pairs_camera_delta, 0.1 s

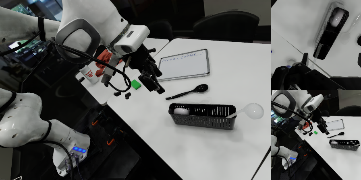R 90 -22 454, 65 59 47, 7 -67 74, 89. Camera 647, -42 -65 -63

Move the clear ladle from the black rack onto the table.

position x=+50 y=+5 z=-8 rotation rx=+4.5 ry=+4.2 rz=+2.6
